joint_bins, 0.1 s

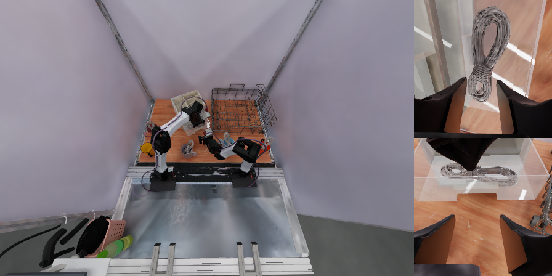R joints 57 100 30 63 32 3, 302 0 111, 90 41 -10, 42 -91 0, 61. L joints -34 116 103 -50 -1 36, 403 55 133, 38 -25 -89, -88 -38 -27, 41. Camera -164 3 936, 47 -4 -88, -4 -100 2

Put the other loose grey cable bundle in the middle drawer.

128 128 128 128 128 128 177 129 133 134 123 129 129 131
